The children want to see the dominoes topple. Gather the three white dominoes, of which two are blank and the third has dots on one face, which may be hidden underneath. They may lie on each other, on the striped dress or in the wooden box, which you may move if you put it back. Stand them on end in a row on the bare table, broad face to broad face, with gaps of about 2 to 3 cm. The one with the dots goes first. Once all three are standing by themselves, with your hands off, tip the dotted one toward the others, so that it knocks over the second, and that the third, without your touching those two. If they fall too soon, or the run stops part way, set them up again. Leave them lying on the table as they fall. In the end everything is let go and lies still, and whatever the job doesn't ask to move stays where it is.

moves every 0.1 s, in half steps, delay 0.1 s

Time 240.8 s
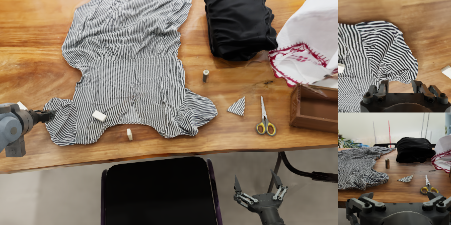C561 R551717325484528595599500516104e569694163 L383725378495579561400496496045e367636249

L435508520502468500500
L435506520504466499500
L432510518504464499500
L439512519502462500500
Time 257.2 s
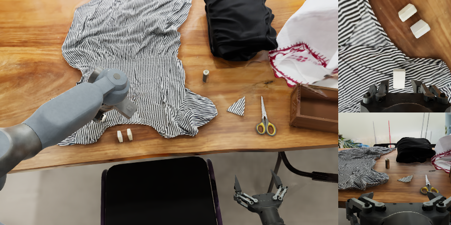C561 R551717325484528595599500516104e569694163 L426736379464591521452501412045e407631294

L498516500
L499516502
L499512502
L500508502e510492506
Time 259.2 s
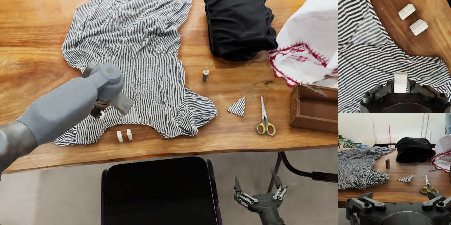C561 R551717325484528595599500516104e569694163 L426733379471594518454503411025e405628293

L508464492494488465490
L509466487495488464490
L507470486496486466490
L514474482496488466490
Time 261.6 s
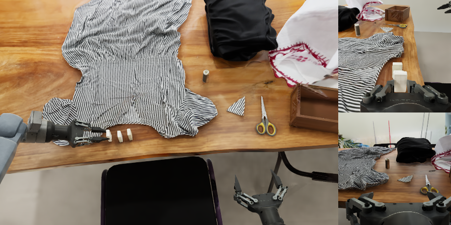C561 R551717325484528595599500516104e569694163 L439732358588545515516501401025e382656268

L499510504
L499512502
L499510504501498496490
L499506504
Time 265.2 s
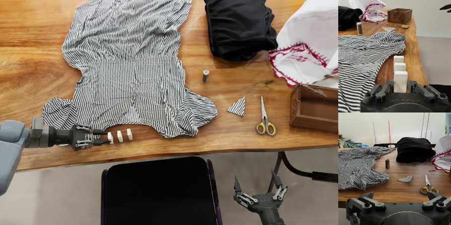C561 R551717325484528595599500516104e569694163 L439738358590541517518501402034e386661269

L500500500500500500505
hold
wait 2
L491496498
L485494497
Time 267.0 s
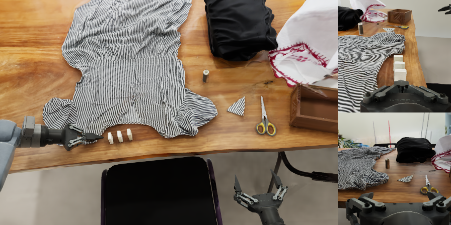C561 R551717325484528595599500516104e569694163 L434735357590542516518500402000e385660269

hold
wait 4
L513502503
L524502505
L520500499
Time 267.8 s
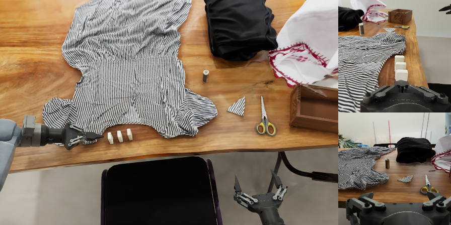C561 R551717325484528595599500516104e569694163 L435735358589542517518501402000e385660269

L518500498
L516502500
L516502500
L510502498
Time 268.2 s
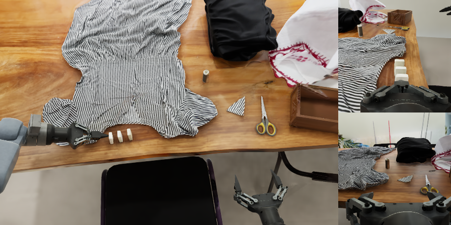C561 R551717325484528595599500516104e569694163 L439735359590541517518501402000e385660269

L508502500
L512502499
L515502501
L514502499
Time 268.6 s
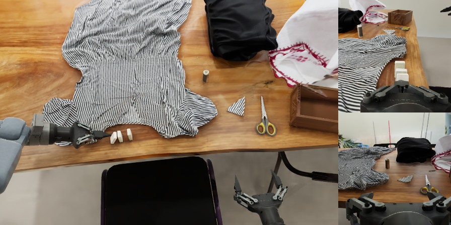C561 R551717325484528595599500516104e569694163 L441735359590541517518501402000e385660269

L506502499
L503502497
L503504497
L501504498
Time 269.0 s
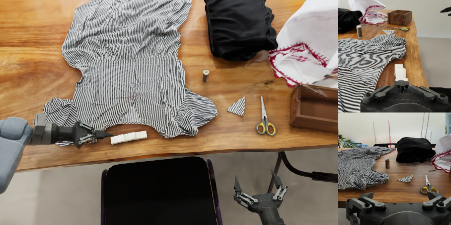C561 R551717325484528595599500516104e569694163 L442735360590541517518501402000e385660269

hold
L489480497
L478458493
L468442495502498500540
L470440495502500500540
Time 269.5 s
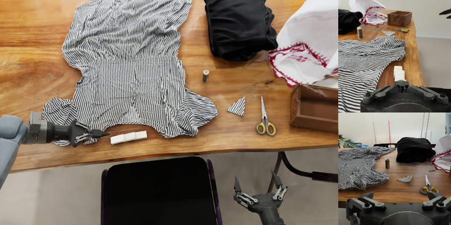C561 R551717325484528595599500516104e569694163 L439730359589542516518500402004e383657267

L477444497502500500540
L480448501502500500540
L489472498502500500540
L498488500502500500540
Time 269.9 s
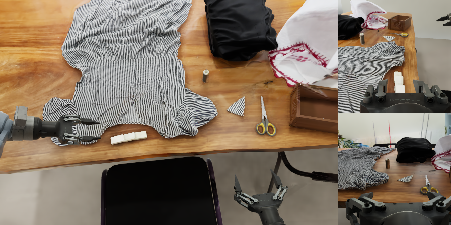C561 R551717325484528595599500516104e569694163 L434721358589542517518501402060e378652264

L500496502500500500535
L499498502500500500522
L499498502502500500510
hold
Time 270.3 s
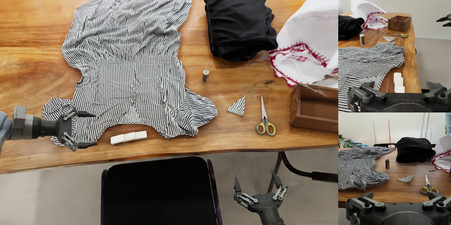C561 R551717325484528595599500516104e569694163 L434720357589542517518501402102e378652263

hold
hold
hold
hold
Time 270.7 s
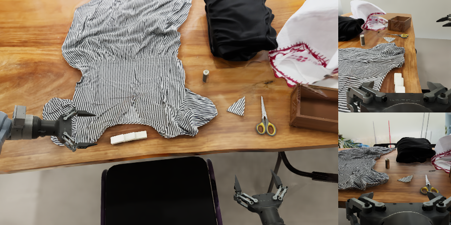C561 R551717325484528595599500516104e569694163 L434720358589542517518501402103e378652263

hold
hold
hold
hold
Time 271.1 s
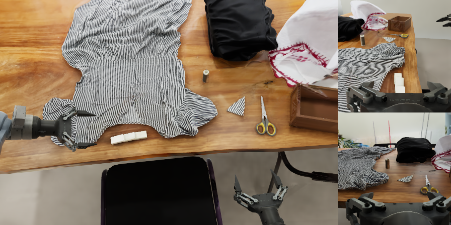C561 R551717325484528595599500516104e569694163 L434720358589542517518501402103e378652263

hold
hold
hold
hold
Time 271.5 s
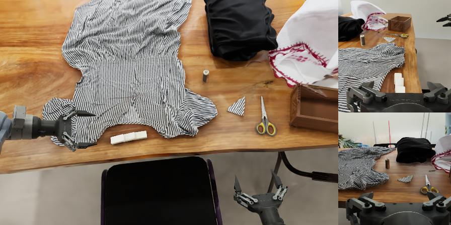C561 R551717325484528595599500516104e569694163 L434720358589542517518502402103e378652263

done
